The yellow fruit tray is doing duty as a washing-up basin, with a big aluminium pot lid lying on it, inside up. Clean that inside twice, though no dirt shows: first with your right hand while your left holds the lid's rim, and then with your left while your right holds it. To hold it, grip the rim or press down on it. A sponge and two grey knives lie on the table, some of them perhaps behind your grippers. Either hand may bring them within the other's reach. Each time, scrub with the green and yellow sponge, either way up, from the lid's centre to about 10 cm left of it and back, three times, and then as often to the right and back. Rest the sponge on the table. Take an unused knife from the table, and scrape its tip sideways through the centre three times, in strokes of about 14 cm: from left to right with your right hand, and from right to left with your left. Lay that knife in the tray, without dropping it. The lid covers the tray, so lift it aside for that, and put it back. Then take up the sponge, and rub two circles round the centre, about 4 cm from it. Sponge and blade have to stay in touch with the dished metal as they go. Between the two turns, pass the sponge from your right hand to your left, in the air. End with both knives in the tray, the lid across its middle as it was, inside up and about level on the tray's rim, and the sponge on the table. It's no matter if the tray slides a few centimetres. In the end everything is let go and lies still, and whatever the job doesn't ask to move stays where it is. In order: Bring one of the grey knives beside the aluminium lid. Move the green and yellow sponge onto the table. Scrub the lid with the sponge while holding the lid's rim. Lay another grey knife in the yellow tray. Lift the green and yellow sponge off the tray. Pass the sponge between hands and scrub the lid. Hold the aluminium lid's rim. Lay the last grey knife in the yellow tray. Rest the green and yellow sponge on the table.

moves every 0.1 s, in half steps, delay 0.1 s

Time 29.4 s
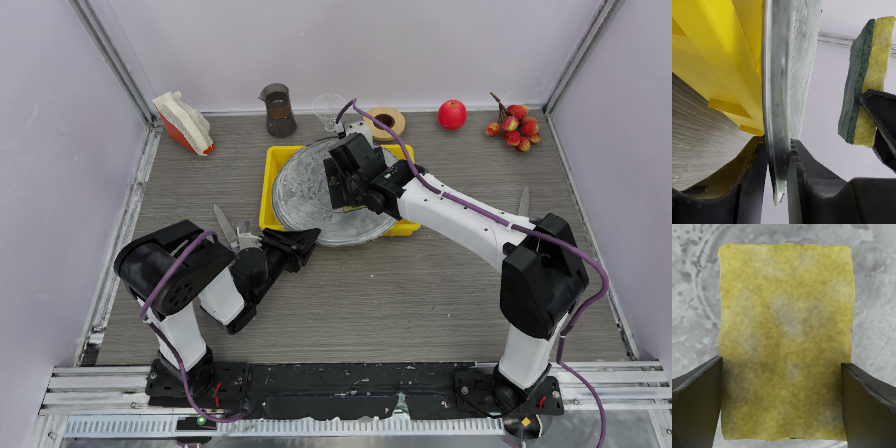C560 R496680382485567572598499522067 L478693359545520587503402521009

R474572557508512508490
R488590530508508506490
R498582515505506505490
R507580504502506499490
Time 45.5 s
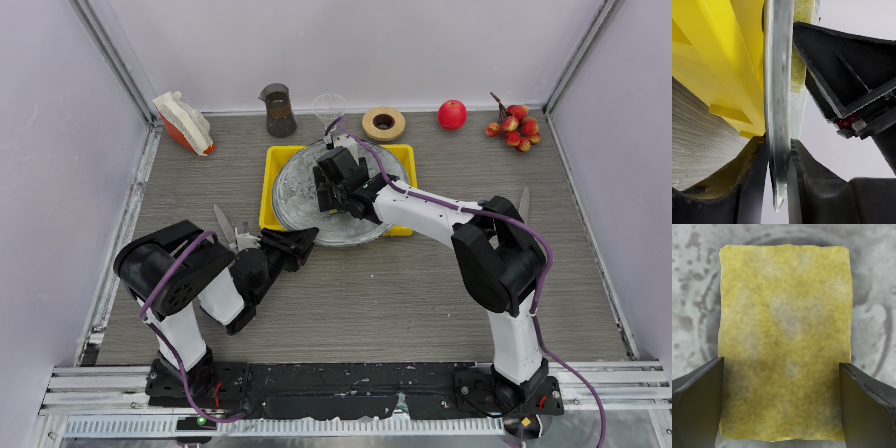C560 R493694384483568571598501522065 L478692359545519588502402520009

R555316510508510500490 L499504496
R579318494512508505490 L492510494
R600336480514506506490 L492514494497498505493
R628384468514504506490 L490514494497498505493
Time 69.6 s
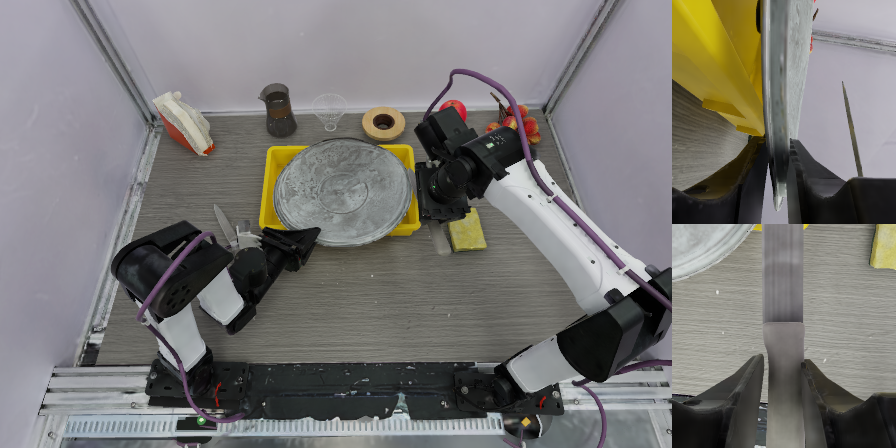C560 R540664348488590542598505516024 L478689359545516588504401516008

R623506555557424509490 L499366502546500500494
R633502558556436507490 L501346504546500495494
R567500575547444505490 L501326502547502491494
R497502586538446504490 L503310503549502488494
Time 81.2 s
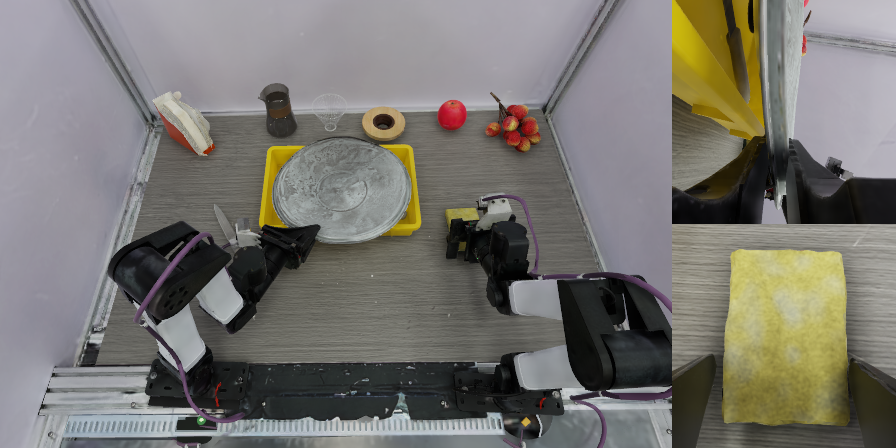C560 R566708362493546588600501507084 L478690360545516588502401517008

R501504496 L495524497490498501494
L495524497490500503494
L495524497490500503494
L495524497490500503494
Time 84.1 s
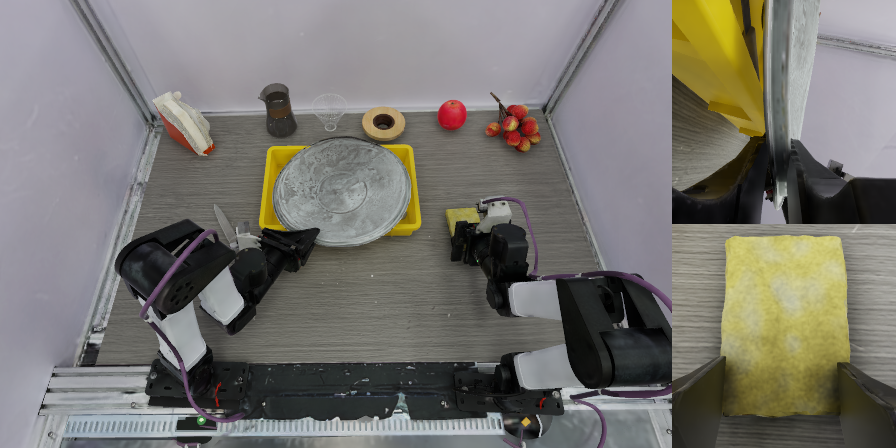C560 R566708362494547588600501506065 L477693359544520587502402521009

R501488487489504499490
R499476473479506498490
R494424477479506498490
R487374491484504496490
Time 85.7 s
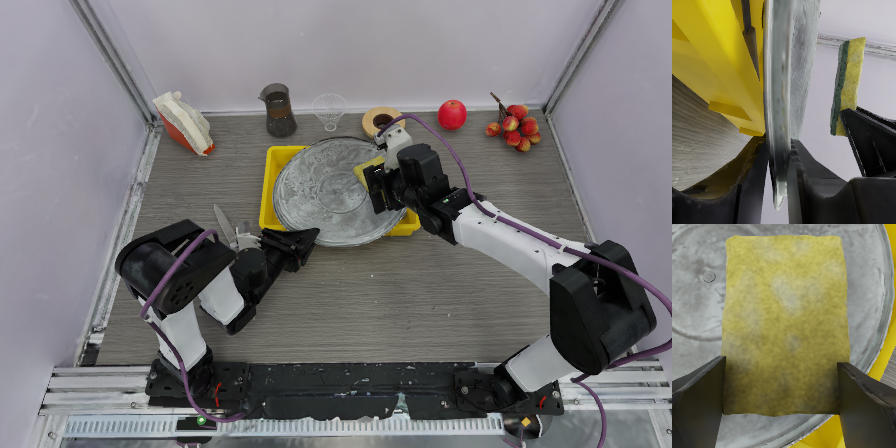C560 R510679379461553575587495549064 L477693359544520587502402521009

R447564525511484503490
R470572519511490503490
R485574506504494501490
R488568501502494499490
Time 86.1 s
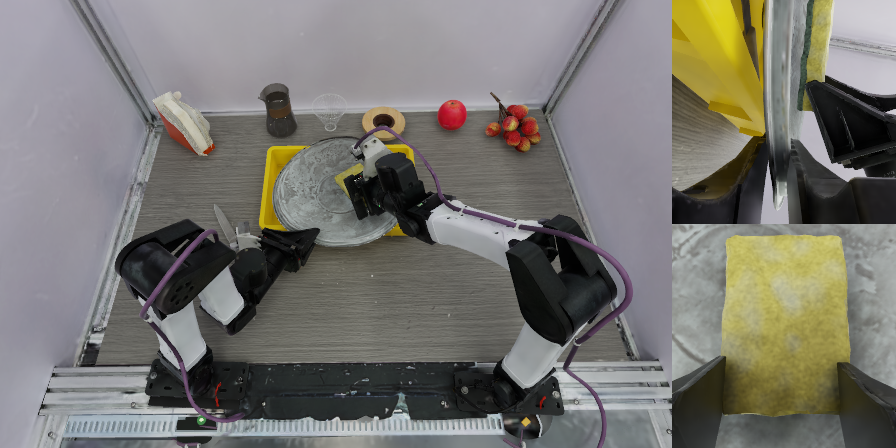C560 R506692381458553574585494552064 L477693359544520587503402521009

R499564488494494493490 L501494502
R514590467479494483490 L500494500
R524606454469496478490 L501494502
R532624443461496473490 L502494499
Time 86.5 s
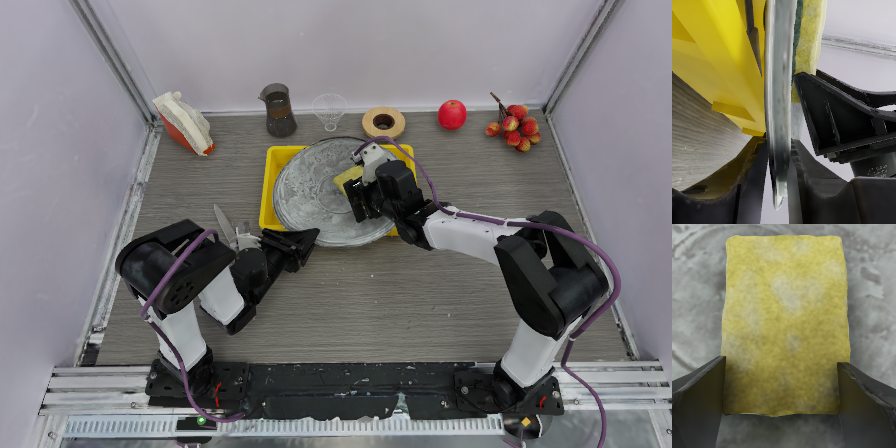C560 R505692382457549576585493552064 L477693359544520587503402521009

R532622443463496473490 L501494502
R532620443464496475490 L500494500
R532620443464496475490 L501494502
R532618443464496475490 L500494500
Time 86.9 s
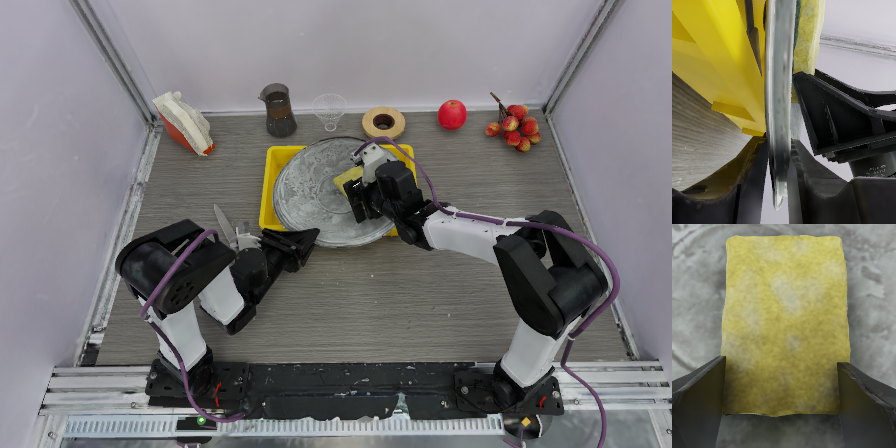C560 R505693382457549576585493552064 L477693359544520587503402521009

R532618443463496473490 L500494500
R532618443461496473490 L500494500
R532618443461496473490 L500496500
R532618443461496473490 L501494502
R532618443461496473490 L500494500
R532618443461496473490 L500496500
R532618443461496473490 L502496499
R532618443461496473490 L501496502
R532618443461496473490 L500496500
R532618443461496473490 L500496500
R532618443461496473490 L500496500
R532618443461496473490 L501496502
R532618443461496473490 L500496500
R532618443461496473490 L500496500
R532618443461496473490 L500496500
R532618443461496473490 L501496502
R532618443461496473490 L500496500
R532618443461496473490 L500496500
R532618443461496473490 L500496500
R532618443461496473490 L500496500
R532618443461496473490 L500496500
R534582435463502479490 L494494508502496499492
R534546428464508483490 L485492514502490499492
R508542410460506492490 L496492507501496498492
R480538393458504499490 L506490500501502498492
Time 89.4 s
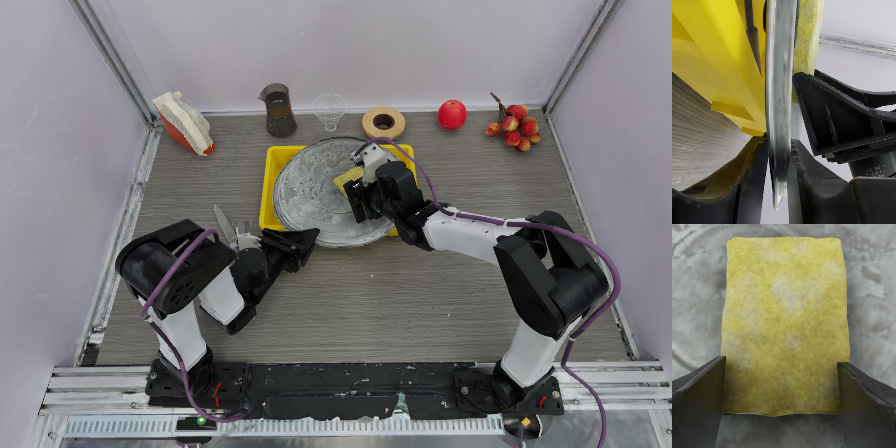C560 R505691380458551575585494552065 L477693359544520587503402521009

R443536416467500509490 L510492497501506498492
R419526450478500519490 L513492494502508499492
R416522482489500520490 L512494492502508499492
R412518506498500521490 L516496489502510499492
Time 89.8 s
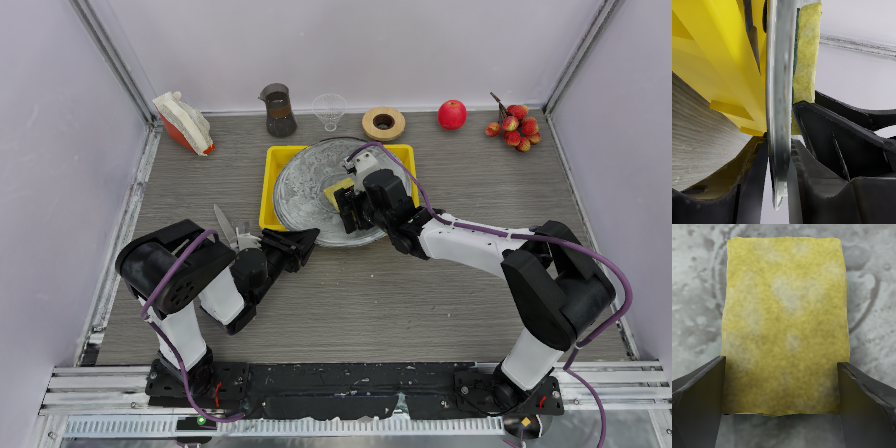C560 R496691373454552573586504551065 L477693359544520587502402522009

R422520532505502517490 L514496490500510500492
R431520550510502514490 L512498490501510502492
R462524571516500504490 L510500491501508502492
R488528584517500495490 L506502492501506502492
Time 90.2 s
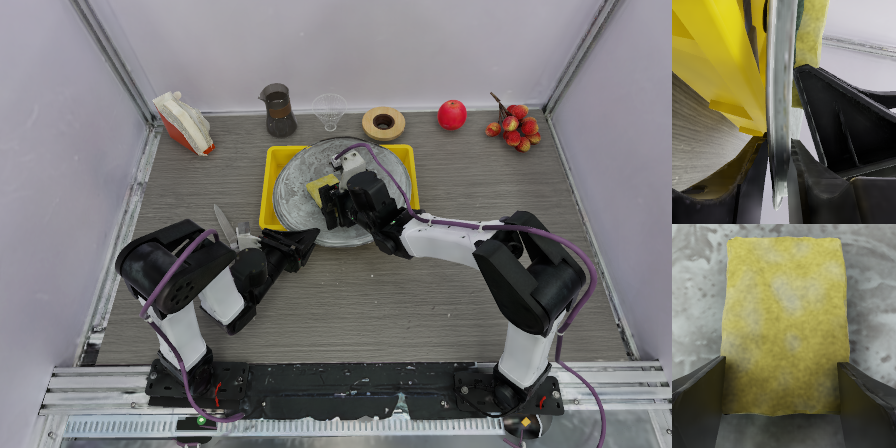C560 R486692379451544575586510551065 L477693359545520587502402522009

R520534586517500485490 L501504496499502504492
R542542584514500477490 L498504499499500504492
R573548569508500471490 L492504502499496504492
R594554553503502466490 L487504506499494504492
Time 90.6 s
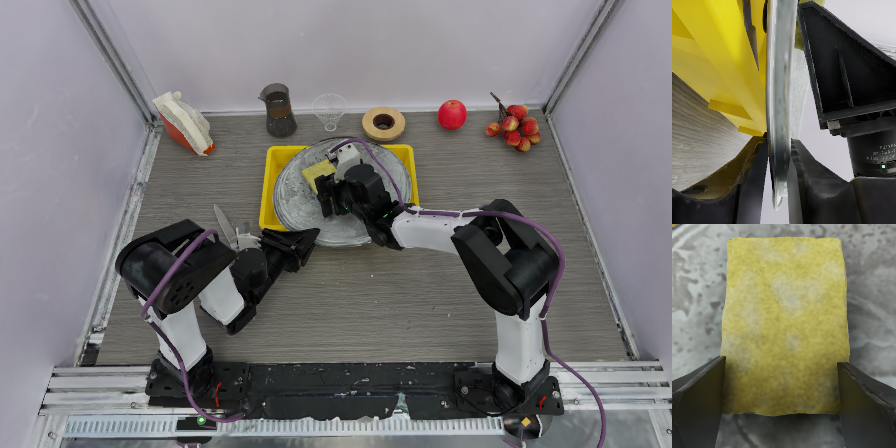C560 R489693390452537579586501552065 L477693359545520587501402522009

R610560521491502461490 L486504508501492504492
R616568490480502458490 L484502511502490506492
R612570454471500456490 L484502511502490506492
R615572430464500454490 L482500511502490506492
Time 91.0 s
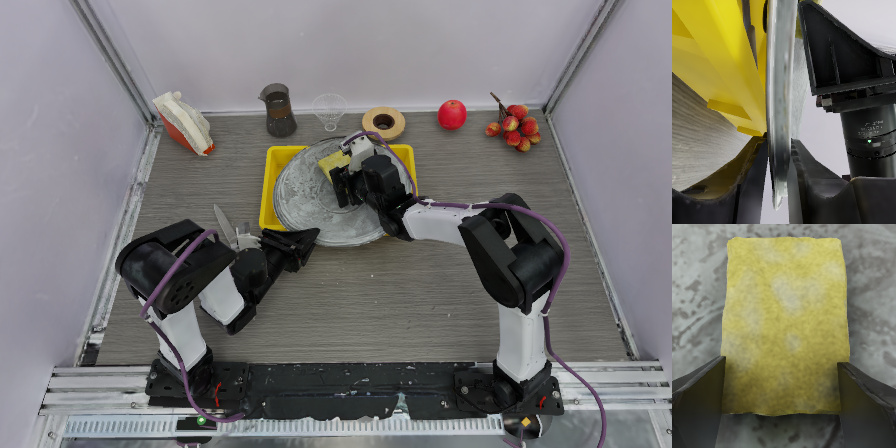C560 R499693392455539580586494551065 L477693359545520587501402522009

R600572405455502459490 L485498513503490503492
R581570388452504468490 L485498513503490503492
R552564382452506476490 L491496511503494503492
R531558379452506484490 L494494508503496503492
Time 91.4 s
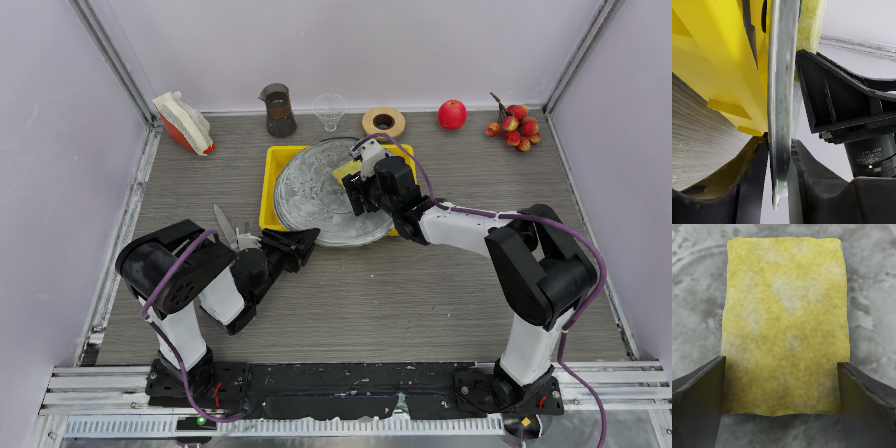C560 R506692385457548577585491552065 L478693359545520587501402522009

R499554386455506494490 L499494504503500503492
R474550391457502502490 L504494501502502501492
R443538423468500511490 L508494498502506501492
R418526452479500520490 L511494495502508501492
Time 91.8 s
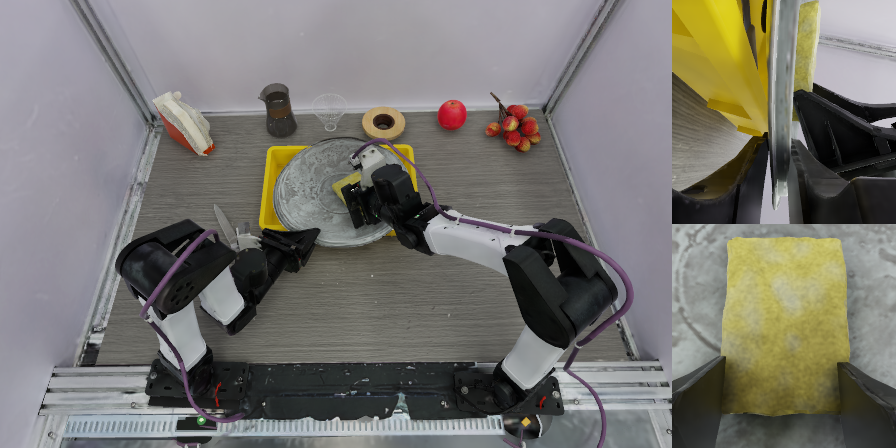C560 R502691375457552574586499551065 L478693359545520587501402522009

R413522479489500520490 L512496492502508501492
R407520503496500522490 L514498490503510503492
R419522531503500518490 L514500490501510504492
R431520549510500514490 L512500490501510504492
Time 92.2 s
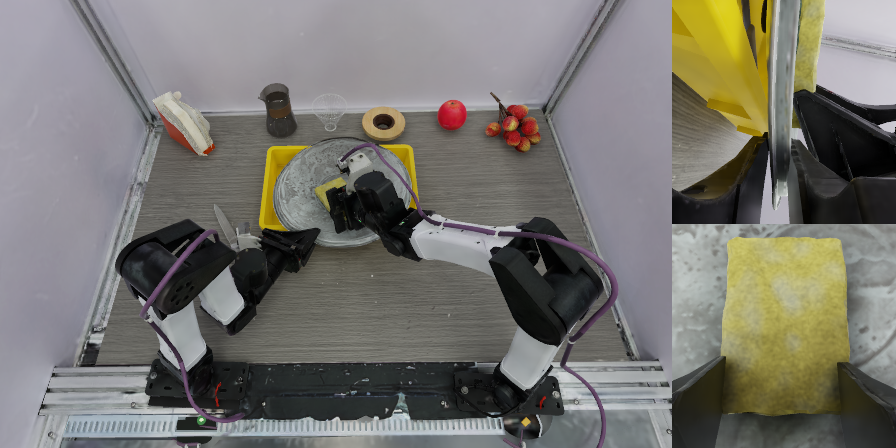C560 R491692375453548574586508550065 L478693359545520587501402522009

R461524569516500504490 L508502492501508504492
R488528582517498495490 L506504492500506506492
R517536584517498485490 L501506496500502506492
R542542584514498477490 L496506499500500506492
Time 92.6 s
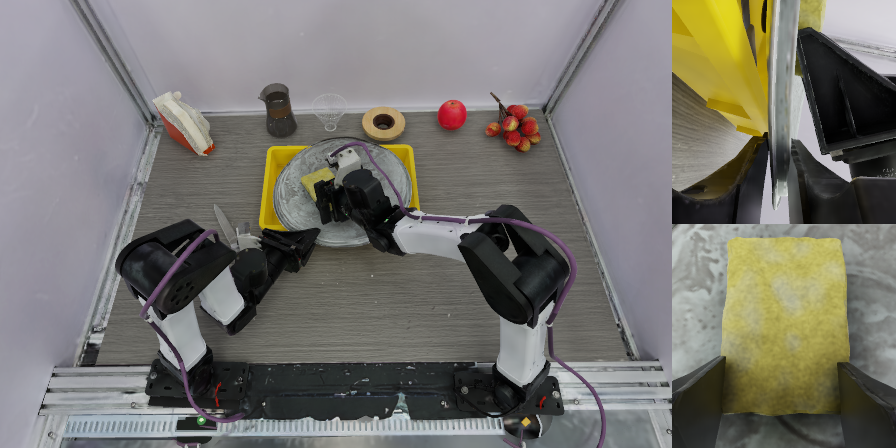C560 R485693384450539577586507551065 L478693359545520587501402522009

R571546567508500471490 L490506503500496506492
R594552553503504466490 L487506506500494506492
R610560521491502461490 L486504508502492506492
R614566493480502458490 L484504509502492506492
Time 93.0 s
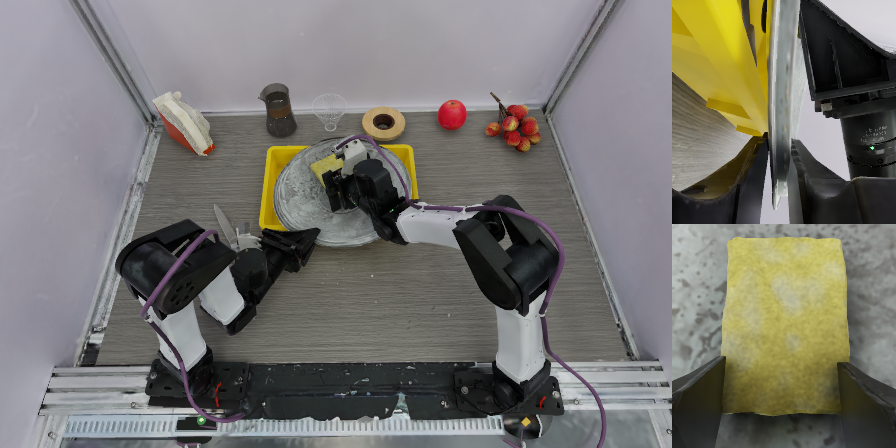C560 R493693393454537581586498551065 L478693359545520587500402522009

R615570457471500456490 L484504511502490506492
R616570432464500454490 L483502513502490506492
R598570404457500458490 L485500513504490505492
R576568387451504466490 L485498513504490505492
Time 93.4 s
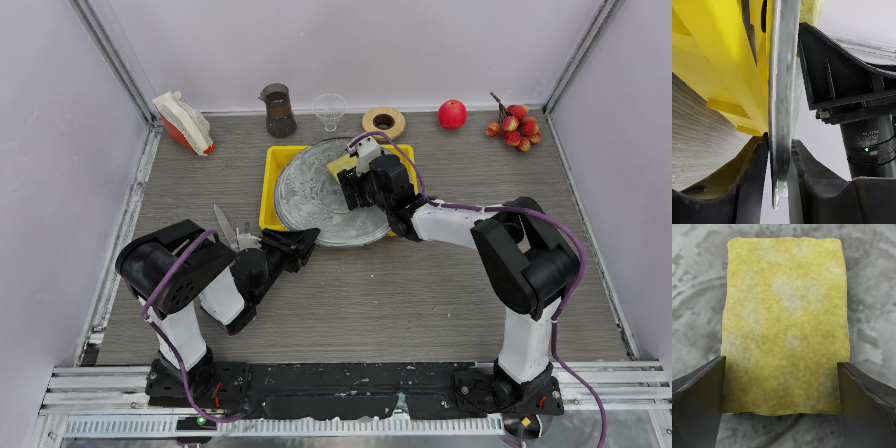C560 R503693390456543579585491552065 L478693359545520587501402522010

R550564380452504476490 L489496511503494503492
R528558378452504484490 L494496508503496503492
R499554384457504493490 L497496505503498503492
R474550391458502499490 L502494501503502503492
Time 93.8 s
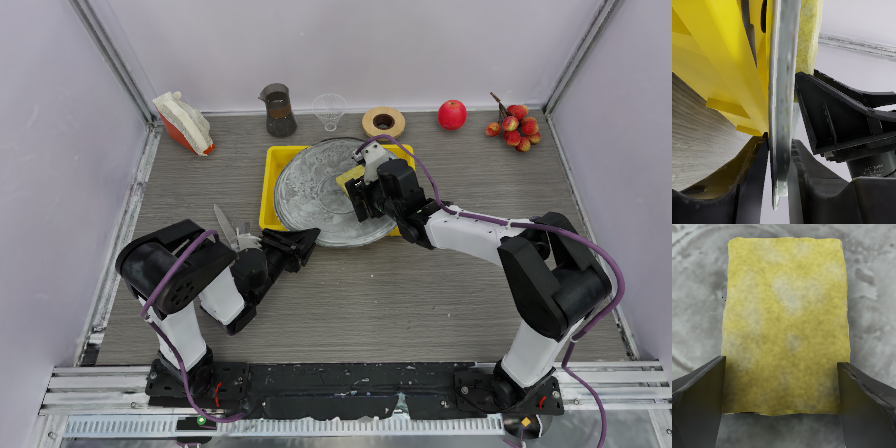C560 R505691379458551575585494552065 L478693359545520587501402522010

R462550417465500501490 L504496501
R458548439471498502490 L506496498503504503492
R496576441467500486490 L502498499
R530606438461502473490 L498502501502500506492
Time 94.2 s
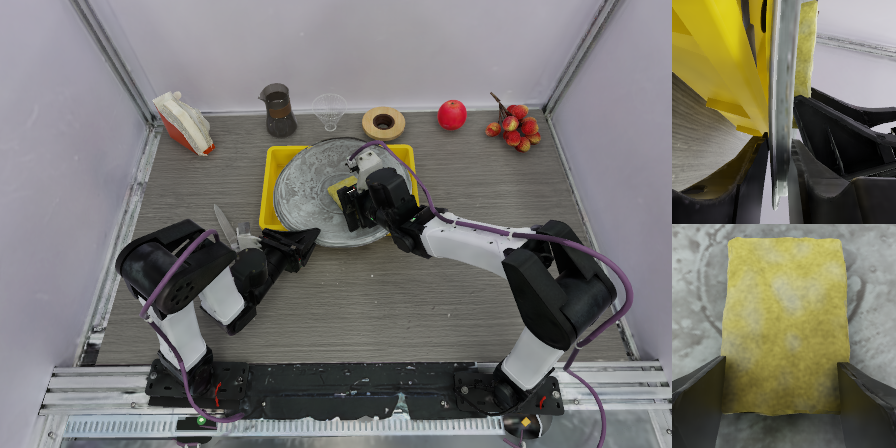C560 R500691374457553574587500550065 L478693359545520587501402522010

R536604442461502472490
R534600445463500473490
R530598444463498473490
R530596444464498475490
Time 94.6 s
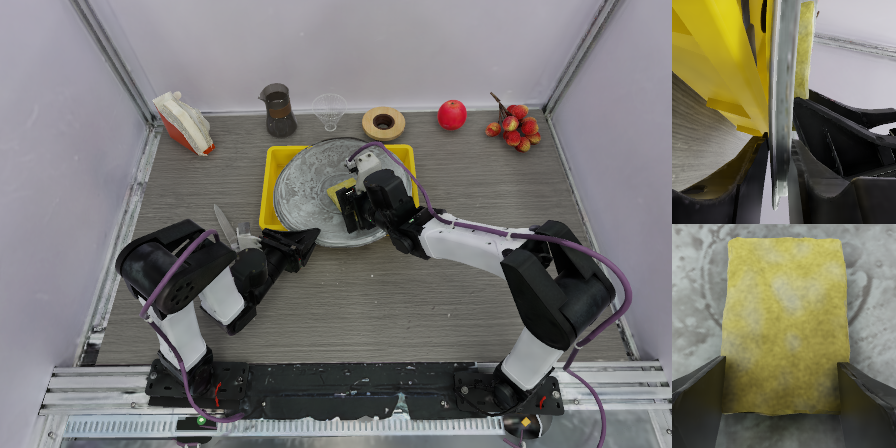C560 R500692374458553573587501549065 L478693359545520587501402522010

R530596446464498475490
R530594446466498474490
R529592446466498474490
R529592446466498474490
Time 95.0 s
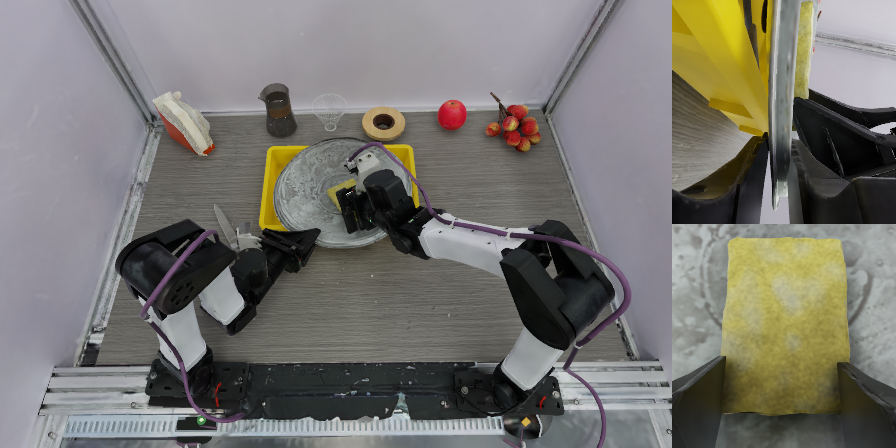C560 R500692374458554573587501549065 L478693359545520587502402522010

R501506466481492491490
R474418489496484509490
R483378482493480506490 L500500500502500501540
R492344477492478502490 L501500502502500501540
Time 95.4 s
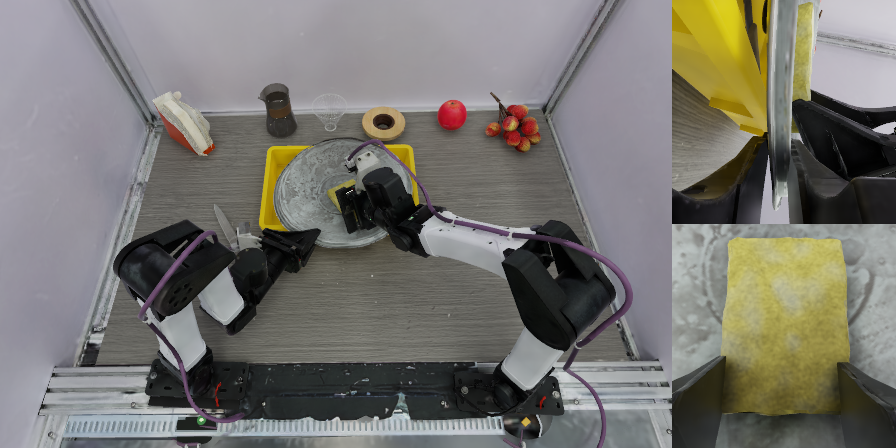C560 R500689372457557570586503551065 L478693359545520587502402522013

R491334484504462505490 L501500502502500501540
R492346486511446509490 L500502500503502503530
R503404487510438506490 L500500500503502503526
R506446486507436502490 L500500500503502503516
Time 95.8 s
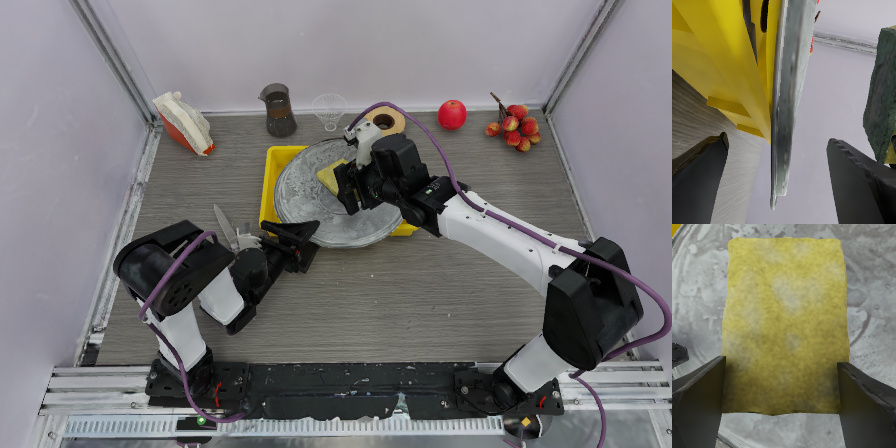C560 R499667371442552563576505565065 L478693359545520587501403523075

R501474487505436503490 L493514483495510512500
R494484487505436503490 L486526464488520518500
R491478490506436507490 L473528447482528524500
R492478492508436508490 L467530433478532525500
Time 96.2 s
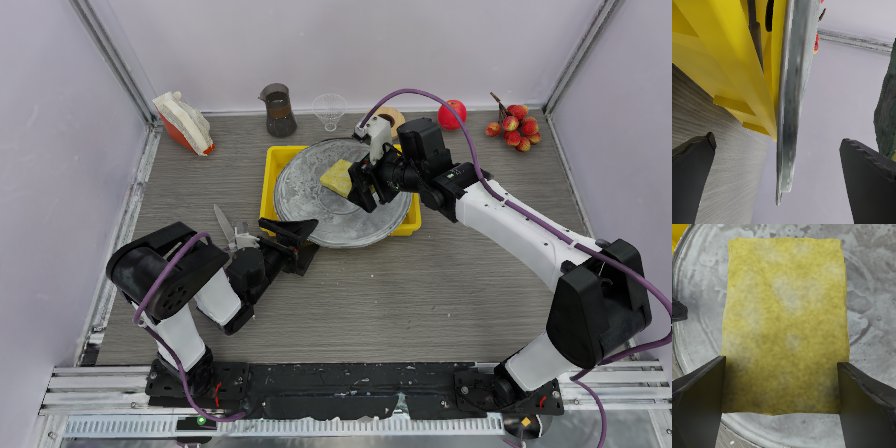C560 R501667370429552547557505582065 L475693357547523585505403524076

R495480491507436509490 L468528430478532525509
R499478490507436509490 L470534430475532523509
R501480487507438509490 L472544431472532527506
R501482483507438509490 L473548433472532527500
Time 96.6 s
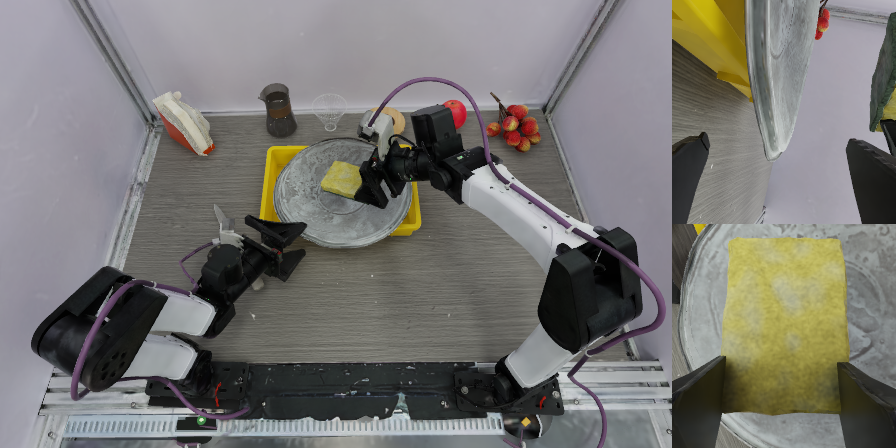C560 R503666371418550529536504593065 L469688352553527580513404523084

R503488482504442507490 L478540438475536530500
R504490486502444508490 L482530445480538531500
R502488493502456508490 L486510458486540531500
R499488498502466506490 L491488467494542531500
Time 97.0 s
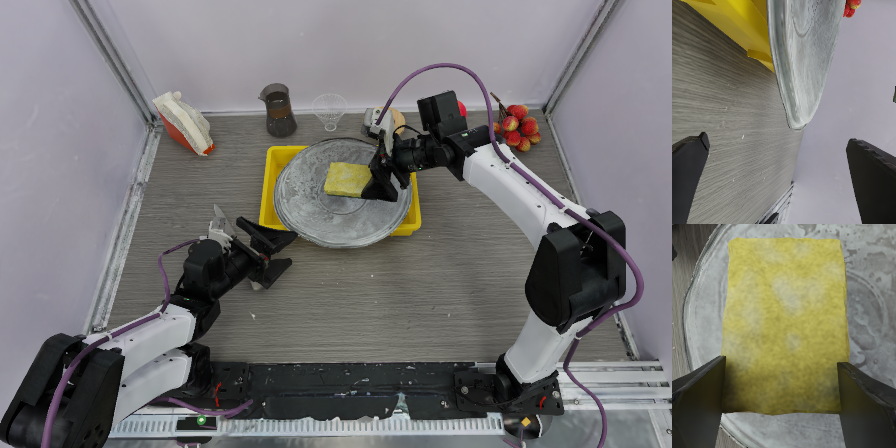C560 R504666373414549512515501599065 L464688347558536573527407524084

R497488490500478506490 L489476470499546534500
R495486489498484507490 L489468470504550536500
R497486488496488507490 L492458477511556539500
R495486491496490507490 L495452483518560541500
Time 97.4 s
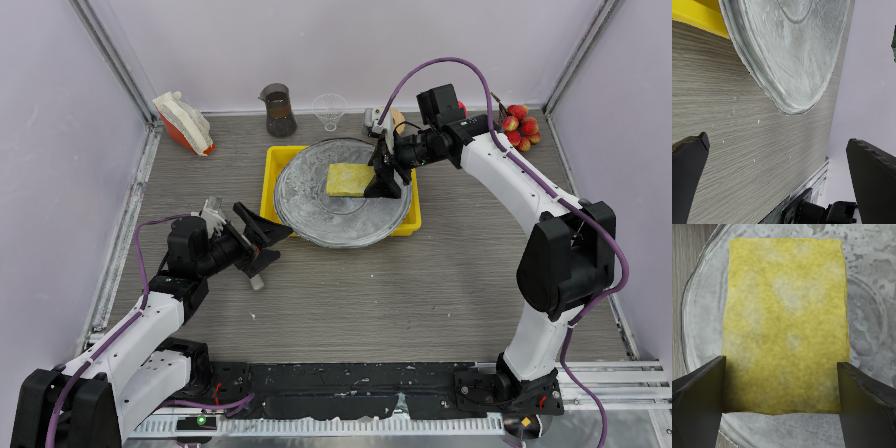C560 R505666372413549507509500600064 L461680348563541566545412512084

R496484493498490509490 L507450494528566540500
R495484495498492509490 L517454501533568536500
R496486495498492507490 L531462506538570533500
R497492497497496505490 L538466508541572528500
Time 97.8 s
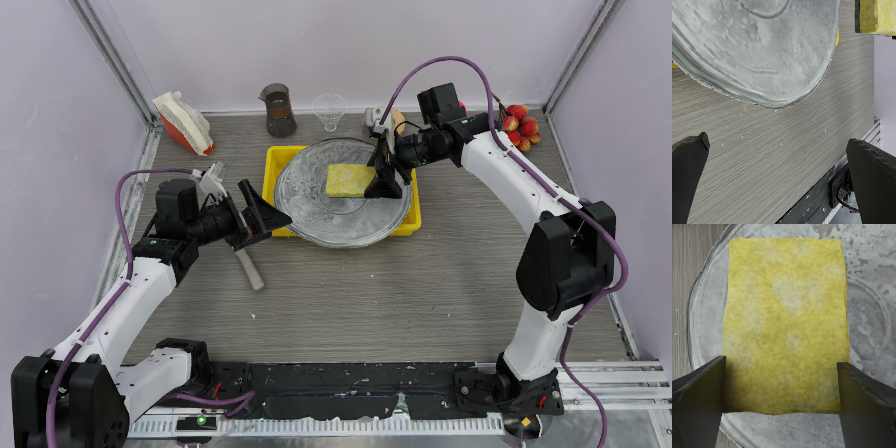C560 R504664372412547505506501600064 L462671353571544555561423483084

R499496496 L544470508542574525500
R499502496 L550470509544576523500
L552470506543576521500
L551470504541576522500
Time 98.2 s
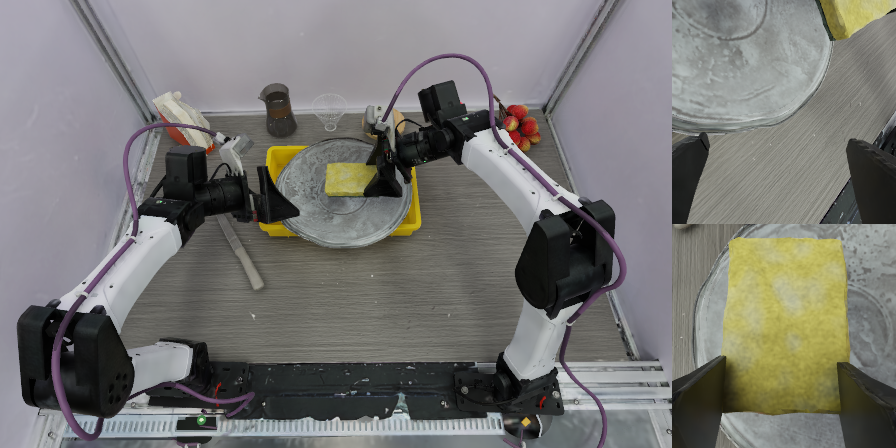C560 R504664372411546503505502600064 L467666359580544541560439448084

L549468503541576522500
L546470502539576522500
L543472498537574521500
L542474494535574521500
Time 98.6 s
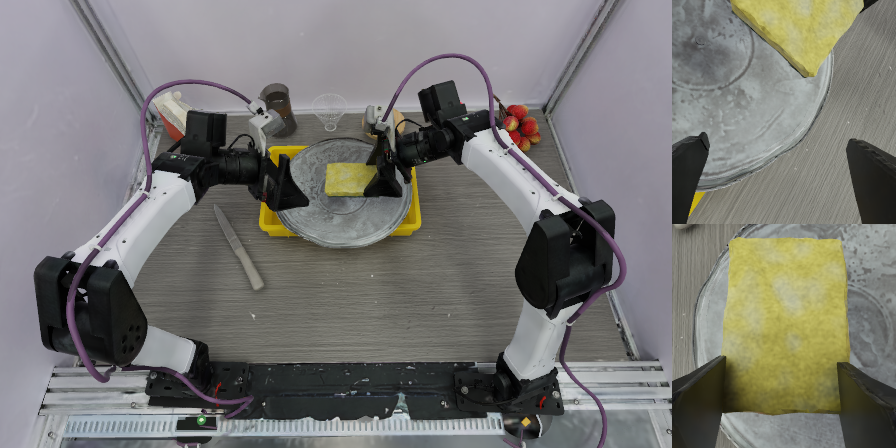C560 R504664372411546503505502600064 L474660366585546525544463418084

L541476491531572520500
L540474487528570519500
L537476485523564516500
L533478485521560515500
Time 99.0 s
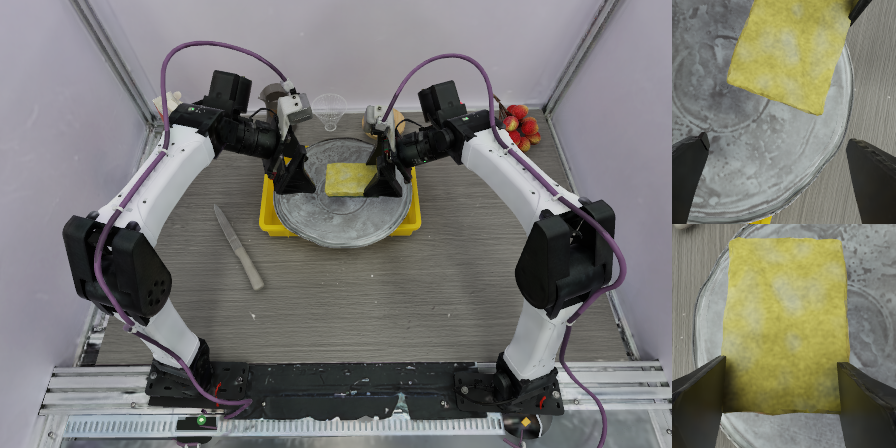C560 R504664372411546503505502600065 L480655372584553510520488403084

L532480487515548510500
L529480492512538507500
L517492481502524506500
L509498473493516504500
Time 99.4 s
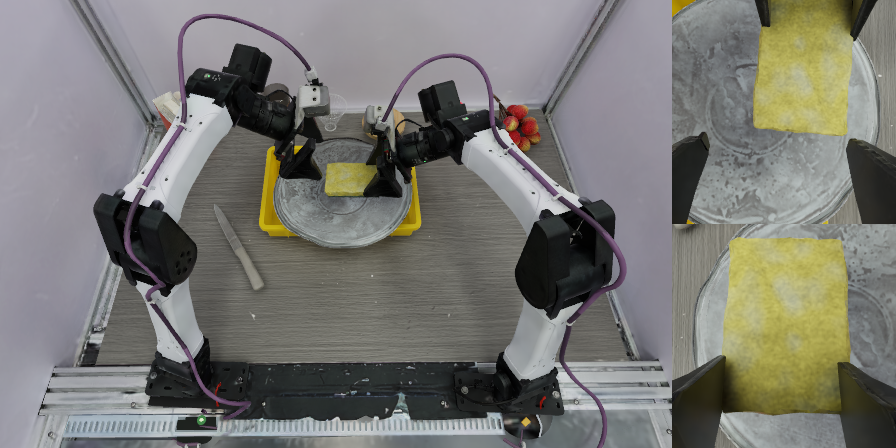C560 R504664372411546503505502600065 L485650377583555503501503400084

L500506465488510503500
L501506466486506502500
L502504470486506502500
L503504472486504502500
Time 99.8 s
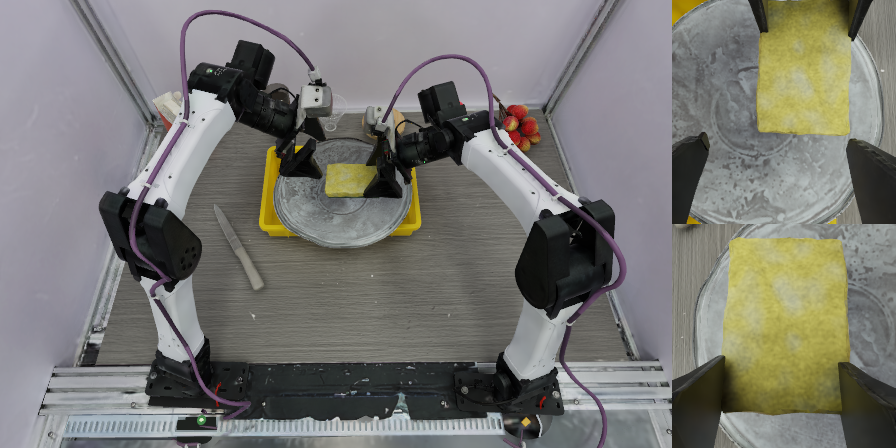C560 R504664371411546503505502600066 L485651376583556501499503400084

L503504474488504501500
L503502481489504499500
L503500487493502498500
L502498493
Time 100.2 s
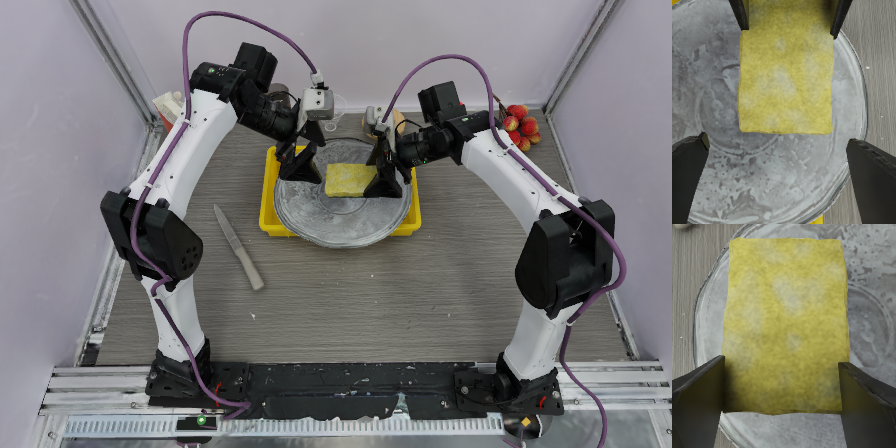C560 R504664372411546503505502600066 L485651373582558497497499400084

L503496497
L504496499
hold
hold
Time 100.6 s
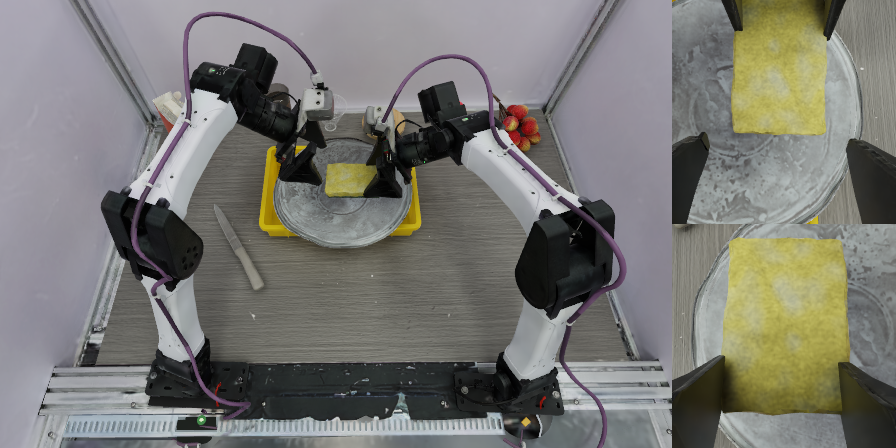C560 R504664372411546504505502600066 L485651372582557496497498400084

hold
hold
hold
L513504509504498499500
L529510515506498498500
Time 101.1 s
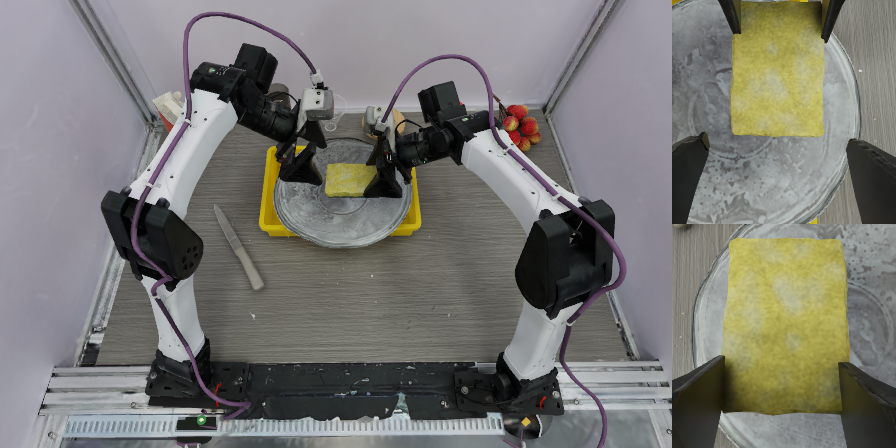C560 R504664372411546504505502600066 L486651373583556496497498400084

L545520512506500498500
L555530505
L543534505504500501500
L526534505506498500500
